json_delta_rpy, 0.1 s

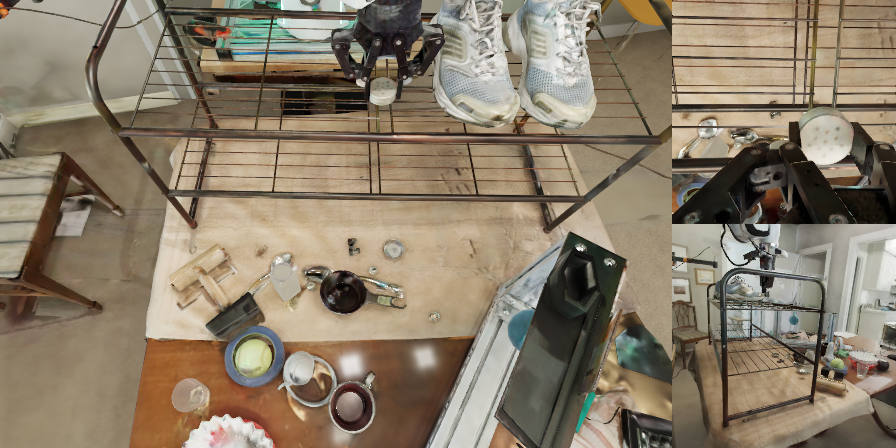R 500 131 362, -2 5 -100, 1 100 5, 40. Camera 908 65 739, -45 0 -89, 0 100 0

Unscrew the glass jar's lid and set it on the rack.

{"arm": {"position": {"x": -5.8, "y": 1.2, "z": -3.6}, "rotation": {"roll": 0.2, "pitch": 0.0, "yaw": 0.0}, "grip": 0.00}}
